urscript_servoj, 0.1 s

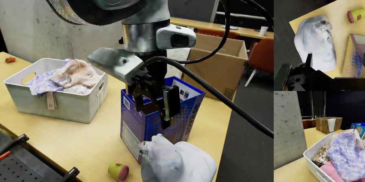R joints -10 2 -21 -127 -10 135 -5, 466 -306 280, 2 -16 -99, 34 93 -14, 88. Camera 167 -445 558, 72 44 -53, 55 -83 5
servoj([-0.1765, 0.0295, -0.3659, -2.2223, -0.1706, 2.3553, -0.0818])
rq_move(1)

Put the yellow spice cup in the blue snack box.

servoj([-0.1437, -0.0524, -0.3330, -2.3058, -0.2489, 2.3337, 0.2164])
rq_move(16)
